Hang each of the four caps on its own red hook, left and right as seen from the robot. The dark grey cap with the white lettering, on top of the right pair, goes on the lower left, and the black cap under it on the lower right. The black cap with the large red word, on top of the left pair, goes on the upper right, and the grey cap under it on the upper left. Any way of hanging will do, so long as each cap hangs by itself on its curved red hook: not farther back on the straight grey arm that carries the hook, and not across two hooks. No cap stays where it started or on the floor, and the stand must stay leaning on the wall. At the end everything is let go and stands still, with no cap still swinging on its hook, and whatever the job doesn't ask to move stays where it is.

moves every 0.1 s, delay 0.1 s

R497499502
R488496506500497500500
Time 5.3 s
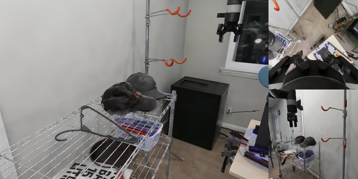C520 R639525528501600502599499516085

R473492513500493500500
R454488520500489500500
R433486526499484500500
R410488530499480500500
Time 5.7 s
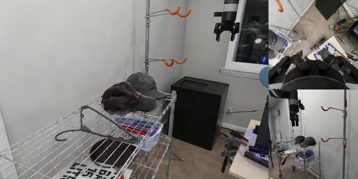C520 R632523532501600502598499522085

R387493530499476500500
R366502525499473500500
R391505516499478500500
R378515507499477500500
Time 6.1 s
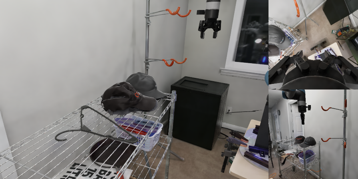C520 R606521540501600501591499540085

R367527496499476500500
R392524493500481500500
R378536482500478500500
R369547469499477500500
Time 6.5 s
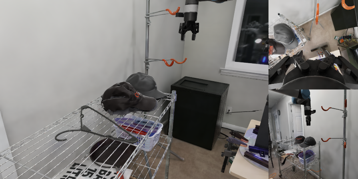C520 R577526541500600501583499556085

R395540472499481500500
R388550460499480500500
R388557449499480500500
R413547457499484500500
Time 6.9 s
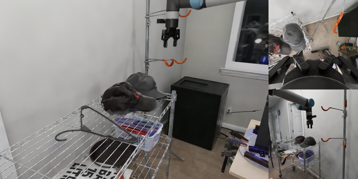C520 R550536534500600500572500569085

R413553450500484500500
R422553448500485500500
R430551449500486500500
R445543456500489500500
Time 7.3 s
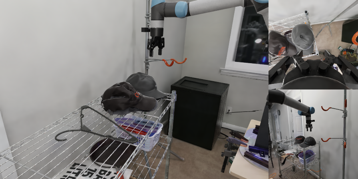C520 R528548523500600500563500578085

R463530469500492499500
R478519481500495499500
R489511489
R495507495
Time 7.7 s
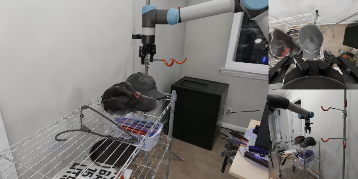C520 R519555516500600500558500582085

R498504497
R500503499
hold
hold
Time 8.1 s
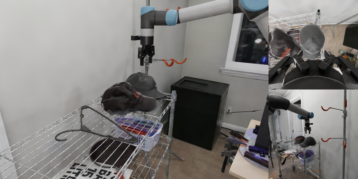C520 R519556515500600500557500582085

hold
hold
hold
R497502504499500500460
R493505507499500500460
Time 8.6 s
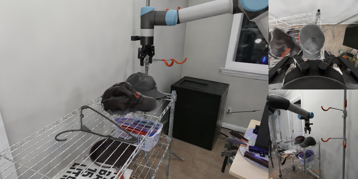C520 R519556515501600500557499582085

R489507511500500500460
R485509513
R484510515500501501468
R483510516500501501483
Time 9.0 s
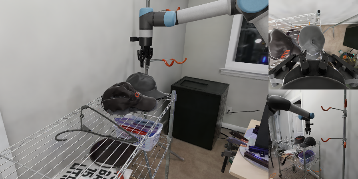C520 R516558518501600500557500582045

R483510516500501501495
R484509515500500500495
R486508513
R490510509
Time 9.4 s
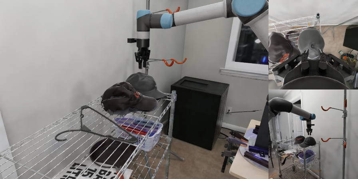C520 R513560521500600500557500582040

R494511507
R496513504
R498513503
R499513503
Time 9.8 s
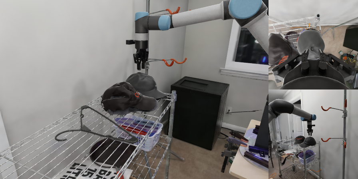C520 R511563522501600500557500582040

R499513502
R500511502
R500510502
R500510502
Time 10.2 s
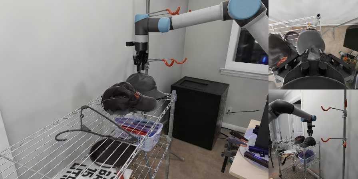C520 R511565522500600500557500582040

R500509502
R500509501
R500509501
R500508501
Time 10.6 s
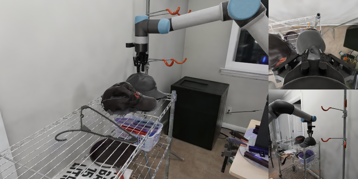C520 R511567522500600500557500582040

R500508501
R500507501
R500507501
R500507501
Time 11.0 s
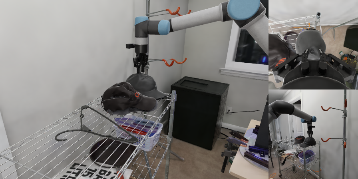C520 R511568522500600500557500582040

R500506501
R500506501
R500506501
R500506501
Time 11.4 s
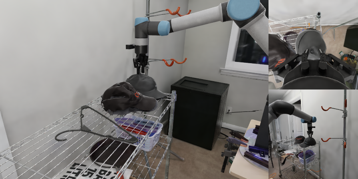C520 R511569522500600500557500582040

R500506501
R501506501
R501507501
R501506501
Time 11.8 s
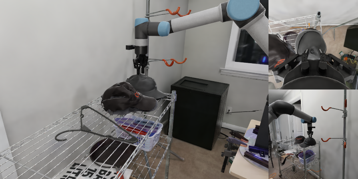C520 R511570522500600500557500582040

R500505501500501500460
R500504501500501500460
R500504501500500500460
R501503501
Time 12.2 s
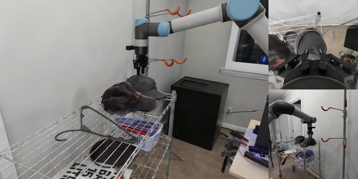C520 R511570522500600500557500582027

R501503501499500500473
R501503501499500500481
R501502501499500500481
R500502501500500500481
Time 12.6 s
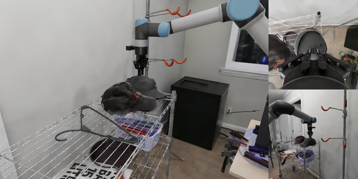C520 R511571523500600500557500582019

R500501500
hold
hold
hold
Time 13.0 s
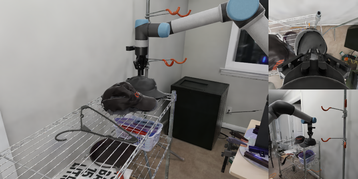C520 R511571523500600500557500582019

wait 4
R500487500
R500457500
R504417500
R510381498
R509395498
R514389496
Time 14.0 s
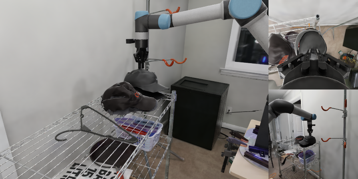C520 R512553523501600500557499582019

R515407496
R512430497
R509452498
R505471500
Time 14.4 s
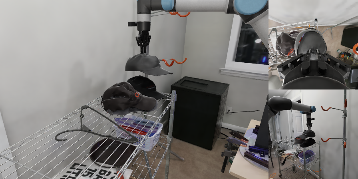C520 R515534521501600500557499582019

R503482501
R501488501
R501490501
R500492501
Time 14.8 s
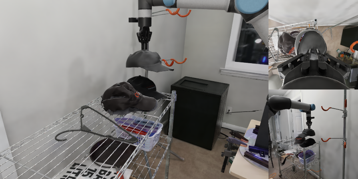C520 R516531521501600500557499582019

R500494501
R500497500
hold
hold
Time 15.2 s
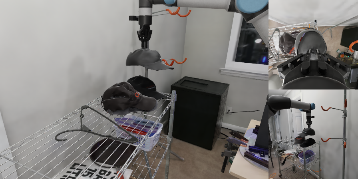C520 R516529522500600500557500582019

R500502499
R499503500
R500503500
R500503500
R500503500
R500502500
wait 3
R500501500501500501490
R500501500502500502490
R500501500504499504490
R501499500507498507490
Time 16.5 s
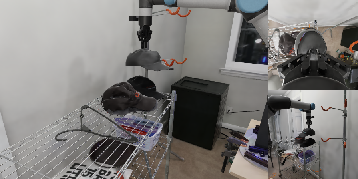C520 R516530522499600501557500582019

R502497500509498509490
R504495499511497511490
R507494498512497513490
R511493497514497514490
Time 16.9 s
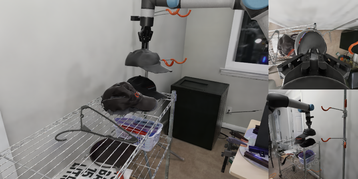C520 R516531522492599508555497583019

R515492496515497516490
R520492494516497517490
R526491492517497518490
R533490490518498519490
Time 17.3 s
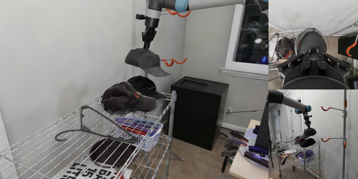C520 R520530521479596521554494584019

R540489489519498520490
R547489487519499521490
R555488485519499522490
R562488483519500522490
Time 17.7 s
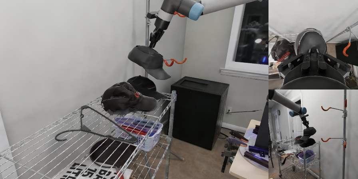C520 R529528519464587535554489583019

R569488482519500522490
R576488481518501522490
R581489480517502522490
R586490479516502521490
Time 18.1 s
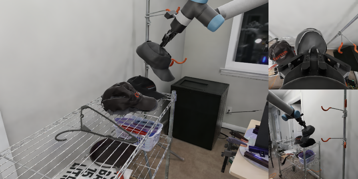C520 R546526514450573548557486581019

R588491479515503521490
R590492479514503520490
R590493480513503519490
R588494481512503518490
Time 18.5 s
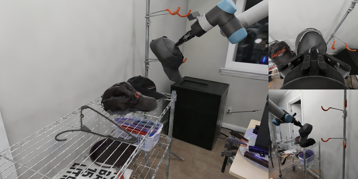C520 R567525509441557557561485578019

R584495483511503516490
R578496484510503515490
R570497486508503513490
R560497488507502511490
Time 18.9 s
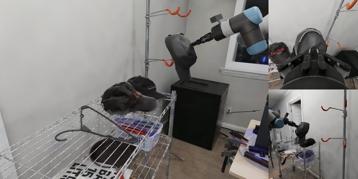C520 R586524504436543563565487575019

R549498491505502509490
R535498493504501507490
R523498496503501504490
R513498497502500503490
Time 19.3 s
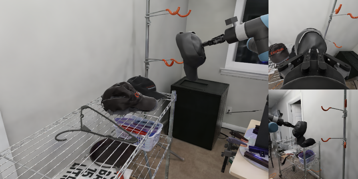C520 R597524502434536566567488573019

R507498498
R503498499
R501498499
R500498499
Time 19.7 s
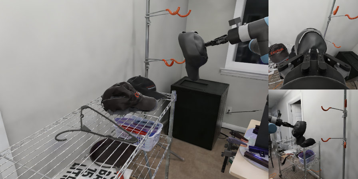C520 R599524502434535566567488573019

R500498499
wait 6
R498500502
R495501504500501500490
R489502509501502502490
R482504515501503503490
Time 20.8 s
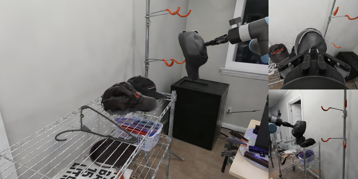C520 R598524502434534566567488573019

R475506521502504505490
R470509527503505506490
R465514533504505507490
R463520538504506508490
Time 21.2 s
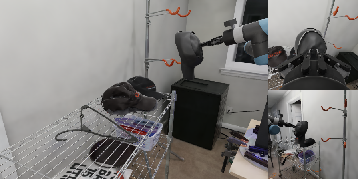C520 R592525507434530569570489571019

R462528543505507509490
R463536546506508509490
R467545549506508510490
R473553550507508510490
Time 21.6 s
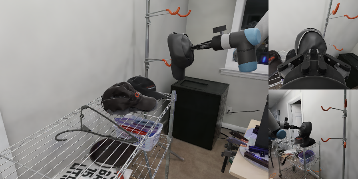C520 R583532517436523574574492567019

R480560549507509510490
R488567548507509510490
R497572545507509510490
R506576541507509510490
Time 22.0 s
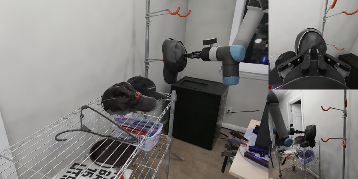C520 R578546528440513579579494561019

R515577536507509510490
R522577530507508509490
R528574525506508508490
R532569519506507507490
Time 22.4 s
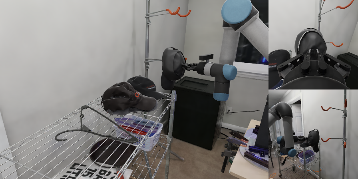C520 R582564536445503583583497555019

R533562515505507506490
R532553510504506505490
R528543507504505505490
R522531505503503503490
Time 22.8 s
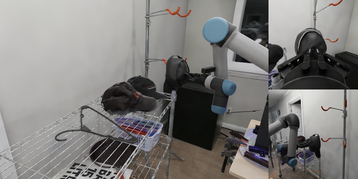C520 R589578539449497586586499551019

R515520503502502502490
R510512502
R506507502
R503504502
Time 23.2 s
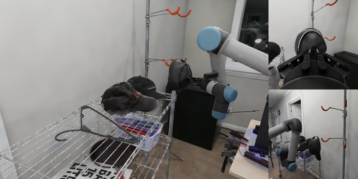C520 R592583540451495587587500549019

R502502501
R501502501
hold
hold
hold
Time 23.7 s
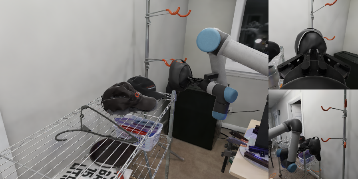C520 R593584540451495587587500549019

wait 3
R497499505
R493499510
R490499515
R488498518
R487497520
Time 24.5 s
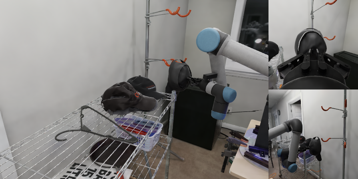C520 R591584542451495587587499549019

R487497521
R488497519
R488497519
R488497519
